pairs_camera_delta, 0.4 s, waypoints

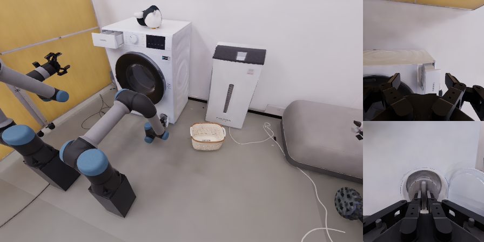R -194 -16 1572, 34 -64 69, 94 26 -22, 8. L -824 -431 1100, 41 -72 57, -6 -64 -77, 85. Camera 1142, 0 -73 -68

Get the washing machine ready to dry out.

R: position x=-18 y=+34 z=-46 rotation rx=+0.2 ry=+0.2 rz=+0.0 grip=-8 | L: position x=+0 y=+0 z=+0
